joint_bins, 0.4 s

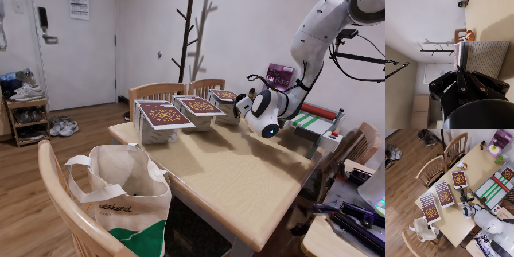R joints 9 37 -4 -127 -139 104 83, 669 -99 150, 84 -55 0, 0 0 -100, 4. Camera 152 821 439, 58 -70 -42, -71 -68 15

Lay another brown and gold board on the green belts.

128 128 128 128 128 128 128 0
